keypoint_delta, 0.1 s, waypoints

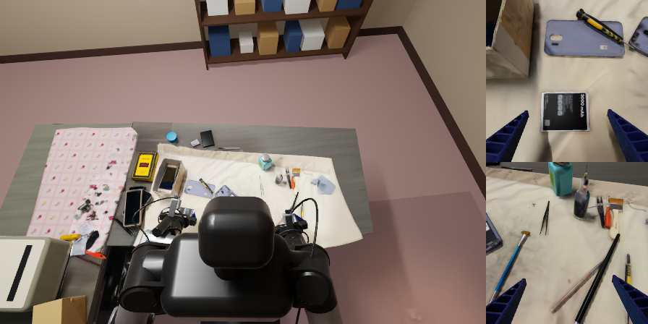R 179 1140 263, -13 60 79, 98 -2 18, 103. L -283 1179 294, 11 77 62, 99 0 -17, 97. Camera 1243, 0 90 43, 100 0 0

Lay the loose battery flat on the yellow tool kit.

L496503504496500500505500498
